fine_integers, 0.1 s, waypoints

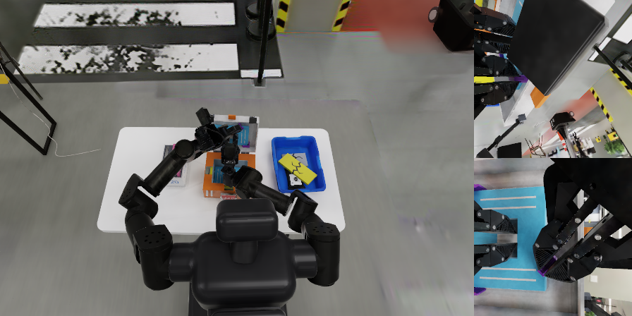R 632 12 190, 97 -7 -21, -8 -100 0, 14. L 619 -20 269, 59 -56 -58, 8 -68 73, 7. Camera -129 30 1339, 49 -3 -87, -3 -100 2
63166,1185,18992,24033,-867,19413,1411,61903,-1995,26900,22446,4044,6940,716

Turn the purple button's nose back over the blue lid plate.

63160,1185,18993,24060,-865,19358,0,61898,-2145,26666,23778,3408,7572,384
